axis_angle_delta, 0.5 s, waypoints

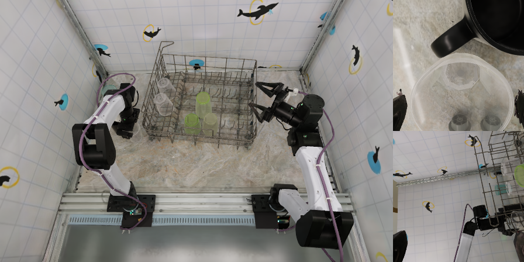R 300 -189 348, 66 75 -3, -14 8 -99, 95. L 323 334 91, 3 17 -98, 99 -12 1, 95. Camera -177 -10 954, 49 4 -87, 1 -100 -4

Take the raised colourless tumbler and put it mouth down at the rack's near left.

right rotation: -0.20 0.98 0.01 0.1; gripper: 9.6
left position: 0.0 -0.1 -0.7; rotation: -0.89 -0.46 -0.01 0.6; gripper: 9.6
